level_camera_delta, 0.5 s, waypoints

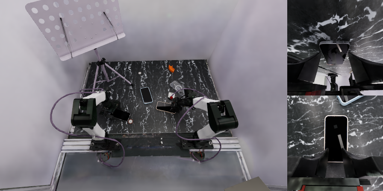R 185 930 443, -74 64 18, 24 0 97, 42. L -228 946 407, 8 100 -4, 34 1 94, 84. Camera 960, -2 86 51, 100 2 0

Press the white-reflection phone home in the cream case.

R512468495497501493499 L500500500500500500501
